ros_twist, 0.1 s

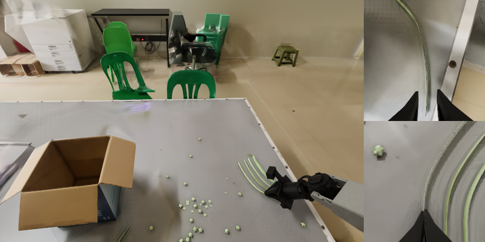R 536 -290 19, 36 45 -82, 79 -61 1, 0. L 282 383 53, 17 -47 -86, -94 -33 -1, 21. Base. Camera 157 57 693, 78 0 -63, 0 -100 1

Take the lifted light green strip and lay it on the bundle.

right_twist: {linear: {x: 0.000, y: 0.000, z: 0.000}, angular: {x: 0.00, y: 0.00, z: 0.00}}
right_gripper: {position: 0.000}
left_twist: {linear: {x: 0.007, y: 0.006, z: -0.007}, angular: {x: 0.00, y: 0.00, z: 0.00}}
left_gripper: {position: 0.022}
cmd_vel: {linear: {x: 0.000, y: 0.000}, angular: {z: 0.00}}
